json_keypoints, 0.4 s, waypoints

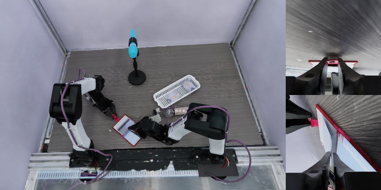R 152 102 23, 54 65 -53, -33 -42 -85, 4. L 232 207 13, -23 -25 -94, 75 -66 0, 19. Camera -196 -2 953, 51 4 -86, -1 -100 -5
{"right": {"points": [86.5, 24.2, 85.9, 155.7, 107.6, 33.0, 147.8, 97.4, 12.2]}, "left": {"points": [259.0, 236.9, 126.4, 246.8, 194.1, 13.3, 217.3, 220.3, 13.4]}}

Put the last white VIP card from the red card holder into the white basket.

{"right": {"points": [81.2, 17.0, 87.0, 149.2, 99.9, 32.2, 142.7, 91.6, 15.2]}, "left": {"points": [258.8, 237.0, 126.6, 239.3, 200.7, 13.4, 224.3, 214.0, 13.5]}}
